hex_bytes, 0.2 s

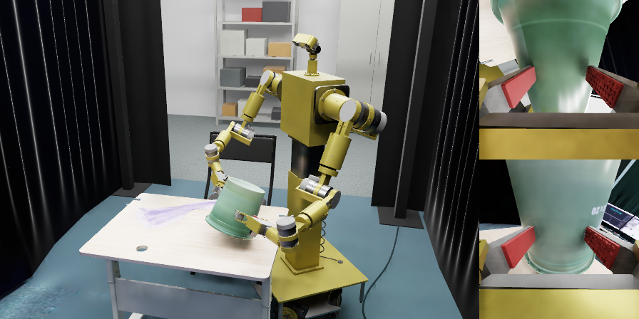R -38 810 1707, 27 15 -95, -85 -44 -31, 74. L 23 801 1539, -41 14 90, -84 -44 -32, 74. Camera 959, 0 34 94, 100 0 0

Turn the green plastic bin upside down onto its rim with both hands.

7A680E81B8287908FE25686381B7F483786071E233
